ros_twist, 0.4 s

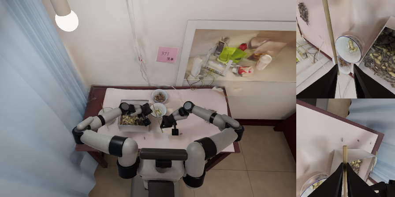R 311 -22 184, -18 58 -79, -24 76 61, 6. L 416 62 198, 30 -51 -81, -20 79 -58, 29. Camera -195 47 1300, 55 2 -83, 3 -100 -1

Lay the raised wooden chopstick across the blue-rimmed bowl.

right_twist: {linear: {x: 0.000, y: 0.000, z: 0.000}, angular: {x: 0.00, y: 0.00, z: 0.00}}
right_gripper: {position: 0.000}
left_twist: {linear: {x: -0.056, y: -0.057, z: 0.022}, angular: {x: -0.13, y: 0.07, z: 0.02}}
left_gripper: {position: 0.029}
